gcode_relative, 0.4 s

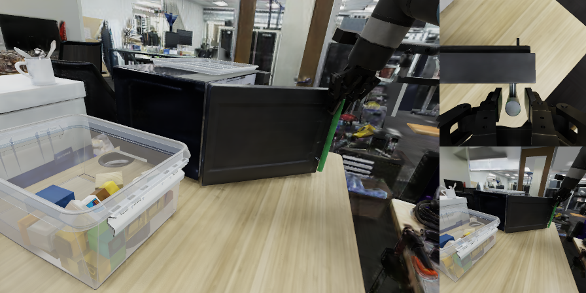R 345 -231 217, 20 -20 -96, -71 -71 0, 26. Camera 378 414 332, 36 -84 -41, -90 -43 10

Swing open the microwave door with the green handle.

G91 G1 X-5.5 Y5.6 Z50.1 A6.7 B6.7 C0.4 S84.6
